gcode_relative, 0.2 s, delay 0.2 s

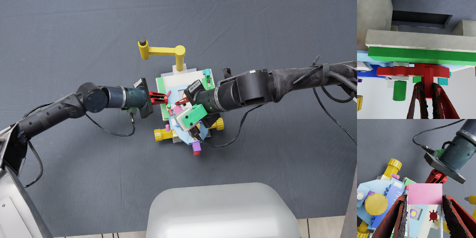R 400 6 270, 13 60 -79, 77 44 46, 33. L 481 59 132, 11 -78 -61, 99 15 -1, 11. Camera 169 47 1035, 26 -3 -97, -10 -99 0

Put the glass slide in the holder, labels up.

T1 G91 G1 X26.0 Y1.0 Z-30.7 A-2.2 B7.0 C-6.3 S0.0
T2 G91 G1 X0.0 Y0.0 Z0.0 A0.0 B0.0 C0.0 S0.0
